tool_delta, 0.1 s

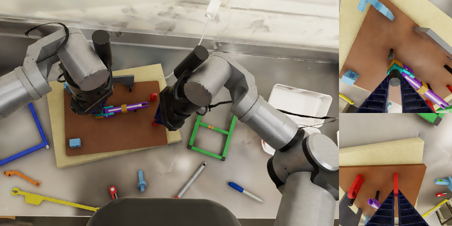R 73 788 247, -26 97 -4, 15 0 -99, 8. L -103 788 275, 0 100 0, 71 0 70, 21. Camera 878, 13 94 32, 99 -14 0

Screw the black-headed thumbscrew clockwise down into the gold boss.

R500500500500500500492 L500500503500500550479
